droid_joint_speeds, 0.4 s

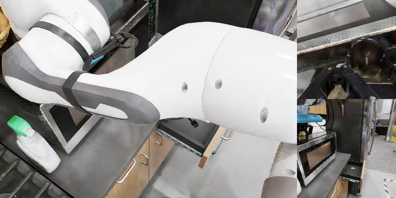R joints 32 29 -6 -77 -4 122 21, 699 329 324, 28 2 -96, -12 99 -1, 54. Camera 198 350 904, 46 -26 -85, -50 -87 0

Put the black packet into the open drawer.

[-0.03, -0.13, 0.01, 0.07, 0.02, -0.20, -0.05, 0.83]
